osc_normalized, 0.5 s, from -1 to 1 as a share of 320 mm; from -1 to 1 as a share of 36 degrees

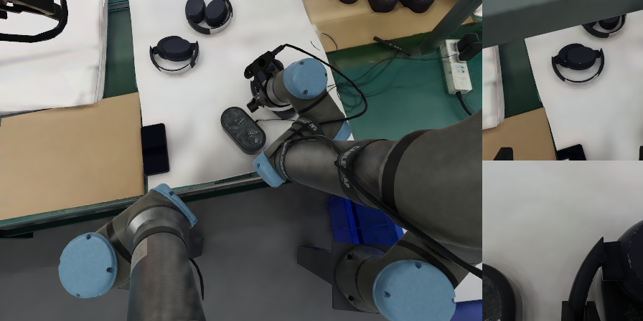R 482 1 81, 36 31 -88, 69 -72 3, 11. L 381 353 483, 49 -2 -87, -1 -100 2, 88. Camera 78 -5 799, 27 6 -96, 8 -100 -4

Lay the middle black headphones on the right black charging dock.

[-0.001, -0.001, -0.002, 0.000, 0.000, 0.000, 0.28, 0.000, 0.000, 0.000, 0.000, 0.000, 0.000, -1.00]
